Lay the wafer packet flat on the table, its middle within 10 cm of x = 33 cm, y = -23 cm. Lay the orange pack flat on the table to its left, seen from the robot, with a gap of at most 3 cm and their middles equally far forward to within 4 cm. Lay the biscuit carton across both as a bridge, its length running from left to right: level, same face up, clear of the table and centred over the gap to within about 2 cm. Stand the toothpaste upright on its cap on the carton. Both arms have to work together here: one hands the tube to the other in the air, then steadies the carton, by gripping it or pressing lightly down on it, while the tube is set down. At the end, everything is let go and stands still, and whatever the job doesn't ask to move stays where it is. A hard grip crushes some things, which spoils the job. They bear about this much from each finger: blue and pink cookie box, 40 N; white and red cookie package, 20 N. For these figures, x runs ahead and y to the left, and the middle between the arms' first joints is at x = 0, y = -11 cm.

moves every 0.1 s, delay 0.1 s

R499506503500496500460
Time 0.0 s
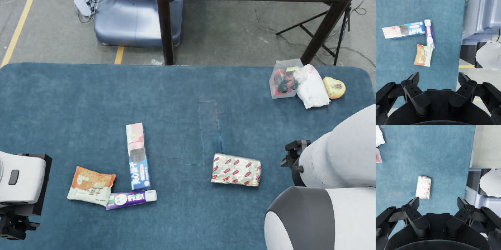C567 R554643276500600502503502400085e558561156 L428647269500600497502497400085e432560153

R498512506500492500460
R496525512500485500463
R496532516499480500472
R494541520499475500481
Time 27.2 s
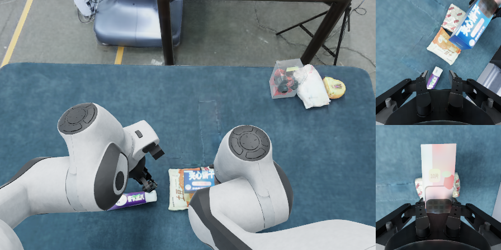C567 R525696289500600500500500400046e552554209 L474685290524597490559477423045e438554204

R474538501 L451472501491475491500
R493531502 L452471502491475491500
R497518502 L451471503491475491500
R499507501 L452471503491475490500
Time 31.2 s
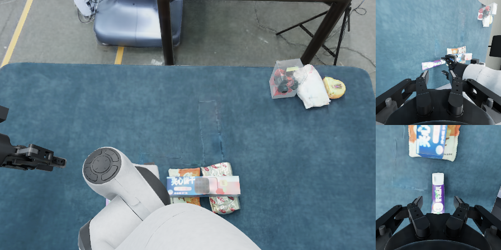C567 R464704281499600499512499401070e527563223 L427659292558582500582442501045e433552193

hold
R500508500
R500516500
R500527500501499500500
R500531501
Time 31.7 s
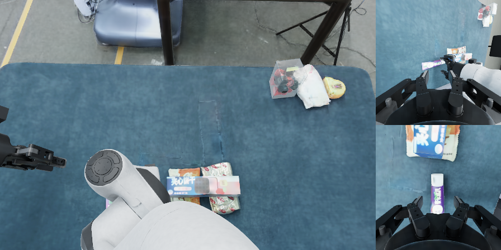C567 R465709281500600499513499401070e525565225 L427659292558582500582442501045e433552193

R499526502
R499520502
R499508502
R500503501
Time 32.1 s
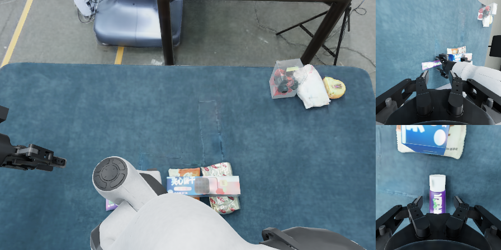C567 R465718281500600500513500401070e521570229 L427659292558582500582442501045e433552193

R499499501500500499460
R500499501500500499460
R500499500500500499460
R500500501501500500460
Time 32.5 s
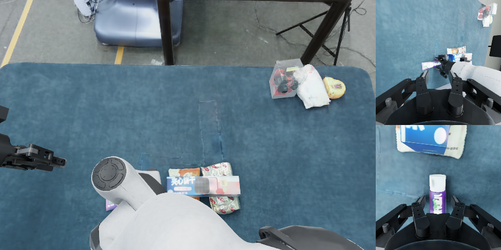C567 R465719281500600500513500401053e520570230 L427659292558582500582442501045e433552193

R500500500500500500460
R500500500500500500460
R500500499500500500468
R500501500500500500469
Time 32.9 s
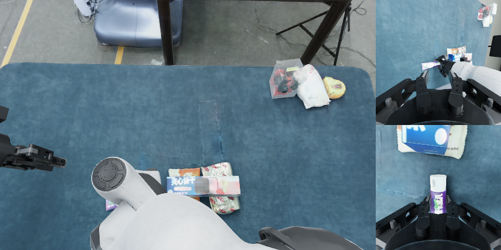C567 R465719281500600500513500401032e521570229 L427659292558582500582442501045e433552193

R500501500500500500469
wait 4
R500491500
R500482500
R500460500500501502490 L508500501
R501446499500501504490 L516499501500500498500
R519442504499501510490 L531496502500500496500
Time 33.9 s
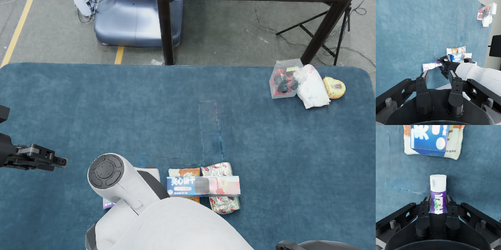C567 R464709282499600501512501401031e525566225 L428659292558581500581442501045e433552193

R535448508499502515490 L540494502500500495500
R550458514499502519490 L551493503500500495500
R550463513499502520490 L557493503500500494500
R549467513498502521490 L558493504500500493500
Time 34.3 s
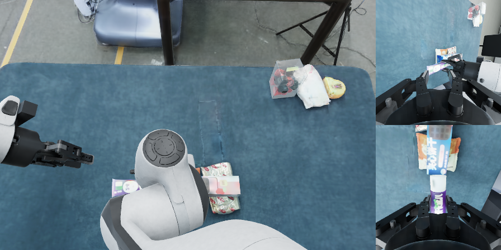C567 R479689286478597500508502400031e542556212 L446657294564577500577436500045e435552192

R552467515499502522490 L557493504500500493500
R553467516499502522490 L556492505500499494500
R552468515499502522490 L557493504500499494500
R545474514499501520490 L552494504500500494500
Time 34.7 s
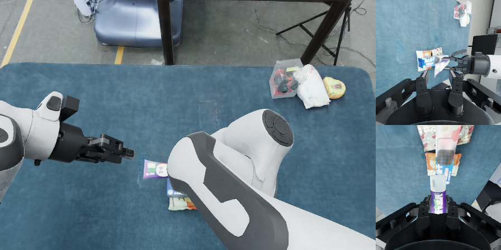C567 R501677293449586499503501400031e553553202 L471653295571570500570429500045e437552191

R540478514500501518490 L545495504500500494500
R520495507500501513490 L531496504500500496500
R505510503500500509490 L522497503500500497500
R495512500500499504490 L510498502
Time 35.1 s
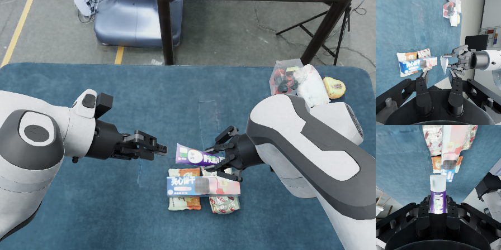C567 R515671298431573500501500400031e557553203 L487652297576565500565424500045e438552192

R497502502 L503499501
R500492503 L500500501
R500495499
R500498498
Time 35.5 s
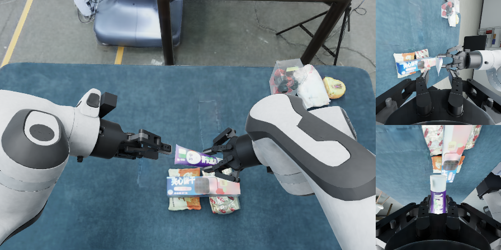C567 R514674298430571499501500400031e556553207 L489651297577564500564423500045e438552193

R500497500
R500498500
hold
hold
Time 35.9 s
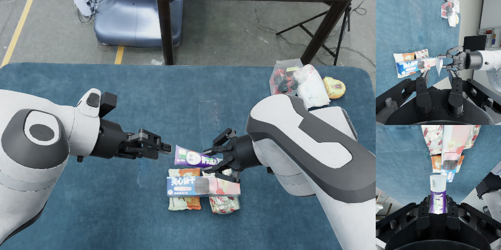C567 R514673298430571499501500400031e557553206 L489651297577564500564423500045e438552193

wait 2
L505504500
L510509500
L517514501
L520516501
L520516501
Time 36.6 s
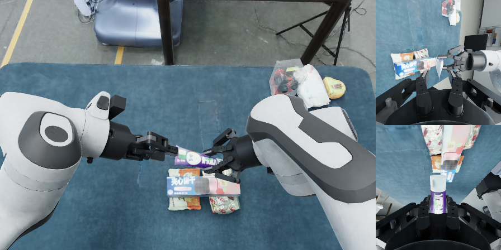C567 R514673298430571499501500400031e557553206 L494655297577564499564423500045e438553196

L519515501500498500500
L516513502
L515511501
L508506501
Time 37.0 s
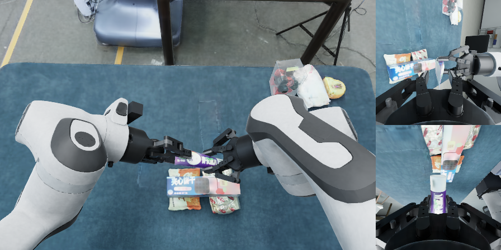C567 R514673298430571499501500400031e557553206 L501661297577564500564423501045e438553201

L502501501
L499499501500500500460
L499499500500500500460
L500499500500500500460
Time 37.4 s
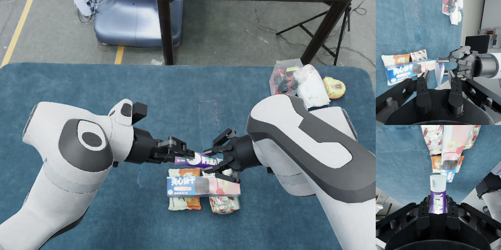C567 R514673298430571499501500400031e557553206 L502662298577564500564423501037e438553202

L500500500500500500468
L500500500500500500478
L499501500500500500486
L499501500500500500486
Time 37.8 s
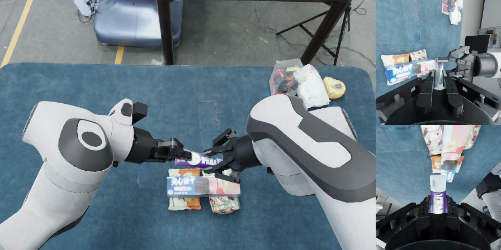C567 R514673298430571499502500400031e557553206 L502662298577564500564423501014e438553202

L499501500500500500486
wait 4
R500499500500500500529
R500499500500500500529
R500499500500500500529
R500500499500500500522
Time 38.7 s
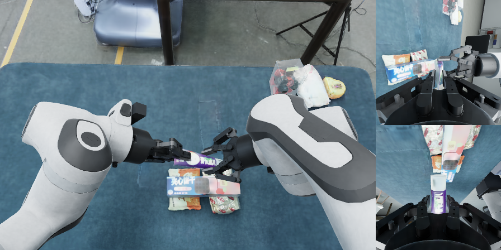C567 R514673298430571499501501400043e557553206 L502663298577564500564423501014e438553202

R500501499499500500513 L503497500
R500501500500500500505 L501498500
R507494500
R514487499
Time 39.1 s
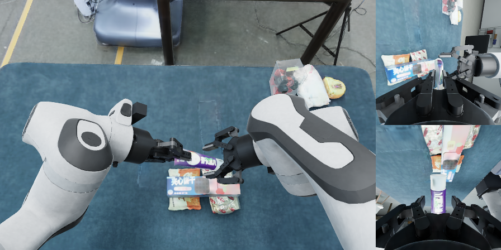C567 R515673298430571499501500400060e557553205 L502662298577564500564423501014e438553202

R527479497 L502500499500500504490
R534476495 L504500497500500507490
R533493491 L509499495501500513490
R526510489 L511499493501500517490
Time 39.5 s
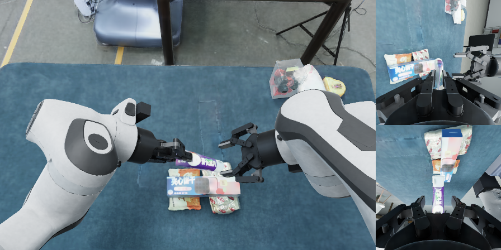C567 R526665297429571500501501400060e560552200 L503662297572569499569428501014e439553200

R519525487 L513499491500499522490
R518526489 L515498491500499524490
R516525490 L514499492500500525490
R513526490 L514499492500500525490
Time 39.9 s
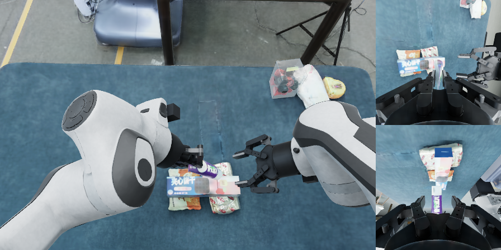C567 R535674292430571499502500400060e561553203 L509662293547588500588453501014e442553195

R504533492500500500460 L512502493500500525490
R497537495500501500460 L513503494501500524490
R488538499500501500460 L511508496500499520490
R483536501501500500467 L508511497500499516490
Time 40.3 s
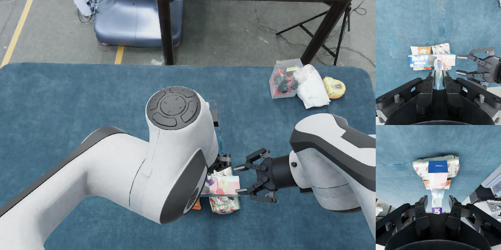C567 R536687288430571499501499400044e560554211 L515663289515599500599485501014e444554198

R488528502501500500476 L503517500500500511490
R496524503500501500485 L501520502501500507490
R501511502501501500493 L500513501
R500503502 L501504501
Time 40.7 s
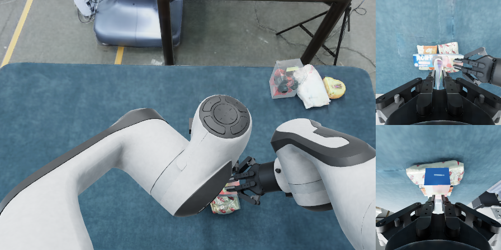C567 R532699288430571499501499400015e556557222 L516670288500600499600500501014e444555208

R499498501 L501497501
hold
hold
hold
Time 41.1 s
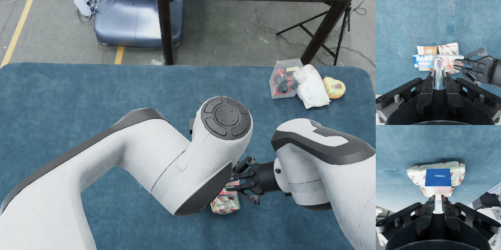C567 R532699288430571500501500400015e556558222 L516670289500600500600500501014e444556209

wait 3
R500502500
R500505500
R500506500
R500506501
R500504501
R500504501
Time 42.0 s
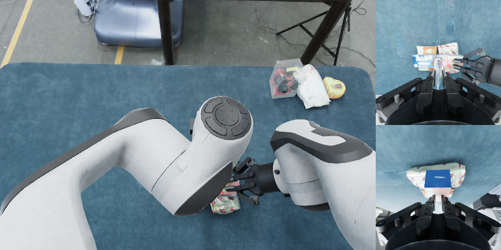C567 R532700288430571500501500400015e556558223 L516670289500600500600500501014e444556209

R500504500
R500504500
R500505500
R500505500
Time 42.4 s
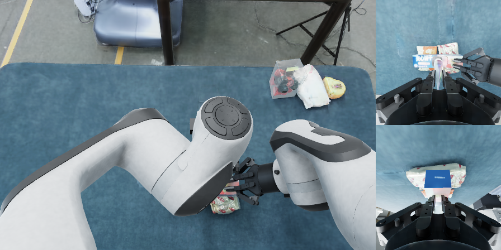C567 R532701288430571500501501400015e556558224 L516670289500600500600500501014e444556209

R500505500
R500505500
R500505500
R500504500
R500504500
R500504500
R500503500
R500503500
R500503500 L499503500
R500503500 L499506500
R500503500 L499507500
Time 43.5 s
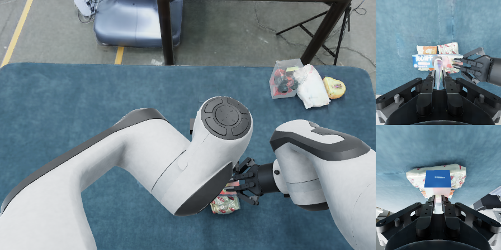C567 R532701288430571500500501400015e556559225 L516670289500600500600500501014e444556209

R500504500 L500507501
R500504500 L500507501
R500504500 L500508501
R500504500 L500508501
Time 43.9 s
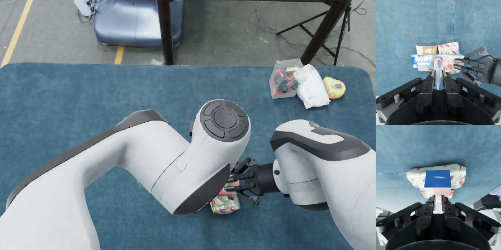C567 R532701288430571500500501400015e556559225 L516673288500600499600500501014e443556211

R500504500 L499508501
R500504500 L500500500
R500504500
R500504500
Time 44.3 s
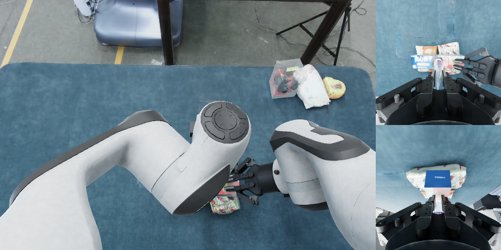C567 R532701288429571500500501400015e556559225 L516674289500600500600500501014e443556212

R500504500
R500504500 L500500499500500500531
R500504500 L500500499500500500531
R500504500 L500499499500500500531
R500504500 L499499501500500500521
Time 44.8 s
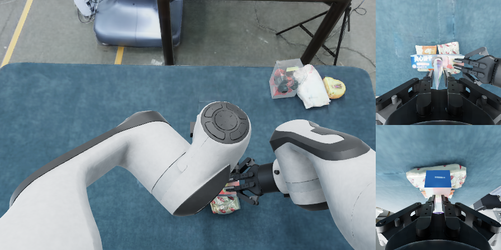C567 R532701289429571500500501400015e556559225 L516674288500600499600500501028e443556211

R500504500 L499499501500500500512
R500504500
R500504500 L500490500
R500504500 L500480500
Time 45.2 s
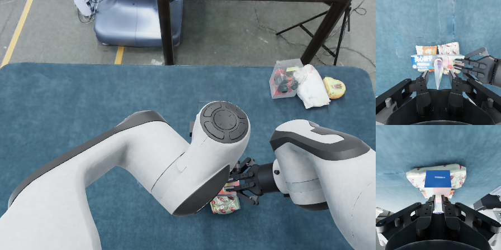C567 R532701289429571500500501400015e556559225 L516673289500600500600500501045e443556210

R500497500 L497461500
R500490500 L493450499
R502483500 L469459500
R504479499 L447475500
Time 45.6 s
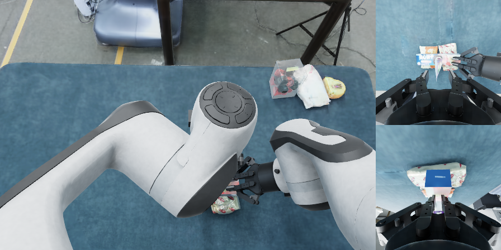C567 R532699289430571500501501400015e556558222 L514657288500600500600500501045e444554199

R511478498 L436491501
R516476498 L444493500
R526469499 L463493498
R532463498 L474496499
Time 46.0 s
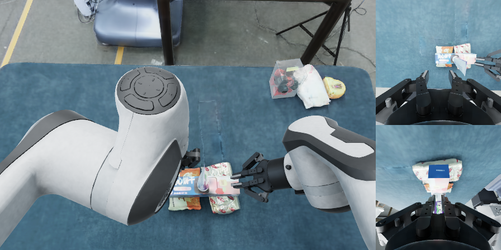C567 R536691289430571500500501400015e559555215 L492652289500600500600500501045e445553184

R534462499 L489499500
R530466498 L496500500
R520478499
R514485499
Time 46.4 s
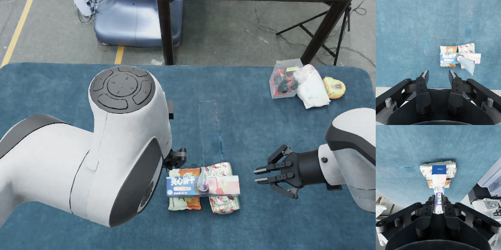C567 R549675289430571501500501400015e563553202 L486651288500600500600500501045e445554181

R507494499
R503498498
hold
hold
